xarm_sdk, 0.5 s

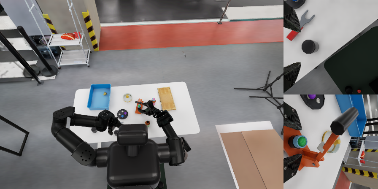R 549 -65 48, 63 60 -50, 69 -72 0, 54. L 300 161 105, 0 0 -100, -81 59 0, 67. Camera -188 -29 1405, 54 -4 -84, -6 -100 1
right.set_servo_cartesian([549.1, -65.2, 47.9, 179.8, -60.2, 44.1])
right.set_gripper_position(489)
left.set_servo_cartesian([300.2, 160.7, 104.7, 179.8, -0.2, -126.2])
left.set_gripper_position(605)

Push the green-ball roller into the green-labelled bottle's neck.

right.set_servo_cartesian([557.1, -57.9, 41.6, 179.9, -60.3, 44.0])
right.set_gripper_position(0)
left.set_servo_cartesian([300.4, 160.6, 104.9, 179.8, -0.2, -126.2])
left.set_gripper_position(612)
